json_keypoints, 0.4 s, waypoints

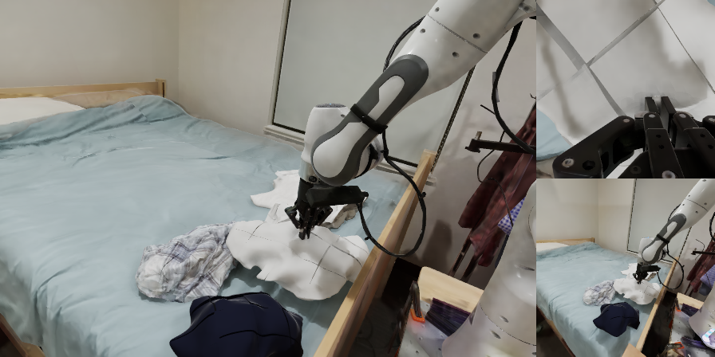R 431 -77 147, 0 -1 -100, 59 80 -1, 9. Camera 196 563 608, 45 -79 -42, -83 -54 12
{"arm": {"points": [431.5, -76.2, 266.6, 422.6, -88.8, 146.7, 440.0, -65.2, 146.5]}}

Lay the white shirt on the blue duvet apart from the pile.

{"arm": {"points": [434.4, -79.1, 247.2, 428.8, -87.4, 127.2, 440.9, -71.1, 127.2]}}
